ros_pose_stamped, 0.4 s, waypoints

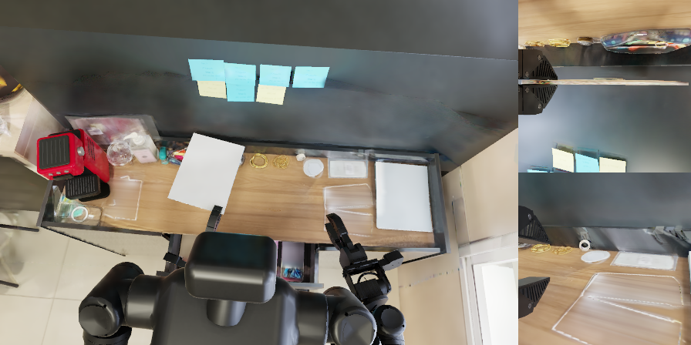R 276 -274 106, 82 35 -45, -44 -10 -89, 41. L 283 86 109, 98 -21 0, 0 1 100, 4. Camera 19 -48 1214, 34 1 -94, 8 -100 2
right_pose: {position: {x: 0.2765, y: -0.2742, z: 0.1062}, orientation: {x: -0.690, y: 0.497, z: -0.271, w: 0.451}}
right_gripper: {position: 0.0406}
left_pose: {position: {x: 0.2831, y: 0.0861, z: 0.1091}, orientation: {x: 0.548, y: 0.445, z: 0.443, w: 0.553}}
left_gripper: {position: 0.0042}

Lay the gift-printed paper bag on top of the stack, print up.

right_pose: {position: {x: 0.2798, y: -0.2307, z: 0.1078}, orientation: {x: -0.688, y: 0.465, z: -0.268, w: 0.488}}
right_gripper: {position: 0.0418}
left_pose: {position: {x: 0.2830, y: 0.0861, z: 0.1091}, orientation: {x: 0.548, y: 0.446, z: 0.443, w: 0.552}}
left_gripper: {position: 0.0000}
